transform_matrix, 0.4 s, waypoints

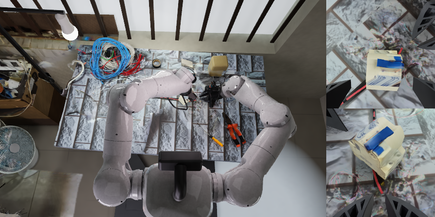R 487 -161 59, 8 61 -79, 99 -13 0, 14. L 488 -66 117, 19 -18 -97, -70 -71 0, 82. Camera -23 48 1292, 34 1 -94, 3 -100 0
right matrix: 0.099 0.992 0.077 0.487 0.784 -0.125 0.607 -0.161 0.612 0.000 -0.791 0.059; gripper: 0.014
left matrix: 0.686 -0.703 0.187 0.488 -0.680 -0.711 -0.179 -0.066 0.258 -0.004 -0.966 0.117; gripper: 0.082

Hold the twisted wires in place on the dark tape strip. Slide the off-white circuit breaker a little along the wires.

done
